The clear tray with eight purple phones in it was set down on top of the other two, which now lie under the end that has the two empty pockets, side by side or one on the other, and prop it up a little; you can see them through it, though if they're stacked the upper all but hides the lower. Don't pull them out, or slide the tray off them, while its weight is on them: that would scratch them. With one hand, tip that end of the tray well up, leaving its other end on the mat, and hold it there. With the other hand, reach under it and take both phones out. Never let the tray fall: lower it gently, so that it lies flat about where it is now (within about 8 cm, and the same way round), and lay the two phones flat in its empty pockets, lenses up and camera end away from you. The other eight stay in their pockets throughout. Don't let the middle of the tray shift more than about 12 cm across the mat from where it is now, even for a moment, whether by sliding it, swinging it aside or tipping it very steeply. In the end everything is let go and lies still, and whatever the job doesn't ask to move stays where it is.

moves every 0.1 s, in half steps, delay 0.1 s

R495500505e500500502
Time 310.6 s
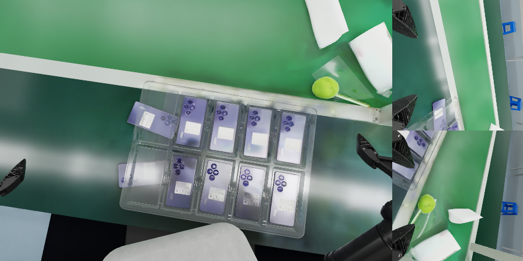C580 R615696289476558578596501528093e569689191 L389695276535557574590500457093e417678164

R483502516500496500500e501500504
R464504534502490502500e500500510
R443504552502486502500e501500516
R421504565502482502500e500500520
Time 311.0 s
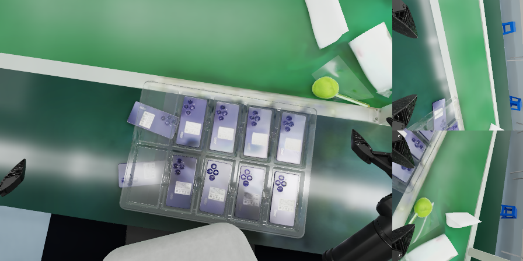C580 R608697295472557577595502533093e569689193 L389695276535557574590500457093e417678164

R401506573504476501500e501500524
R381508579505474503500e499500527
R363510579503472504500e500500529
R346512574502468502500e499500533
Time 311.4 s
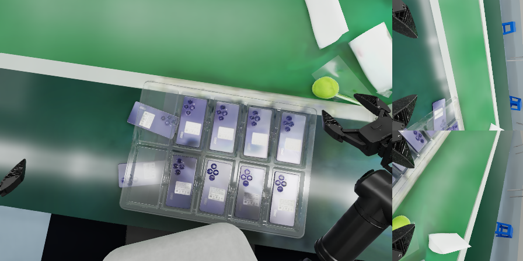C580 R586699310459554573588502548093e569690198 L389695276535557574590500457093e417678164

R330514565502466502500e499498533
R315516554502464500500e496498531
R306522538500464498500e496498531
R300526518500462498500e496498531
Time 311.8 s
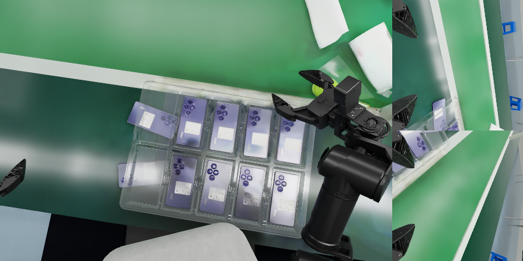C580 R550703322443554562574501567093e568689204 L389695276535557574590500457093e417678164

R298532498497462496500e496496529
R304538481497464495500e495496527
R310544461497464495500e495496526
R323552444496464493500e497496523
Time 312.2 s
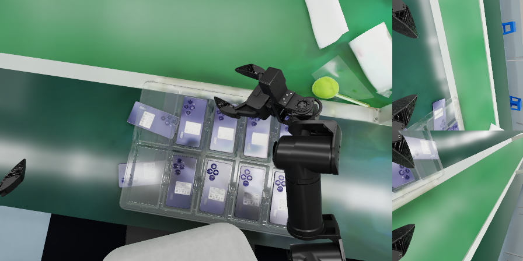C580 R511710319431556546555500583093e567689209 L389695276535557574590500457093e417678164

R337556429496466491500e496496521
R353558420496468491500e496496519
R372562412494470489500e497496517
R394562409496472489500e499496516
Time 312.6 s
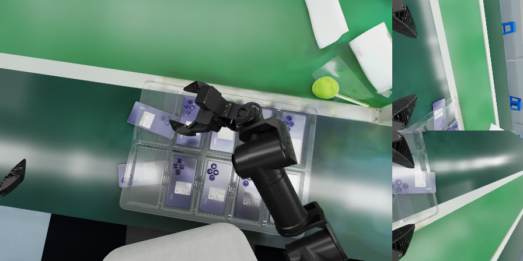C580 R481722304427562528536500593093e567688212 L389695276535557574590500457093e417678164

R411558412498476490500e500496512
R430556416496478491500e500498510
R446548425496482491500e500498508
R463540440498486492500e502498508
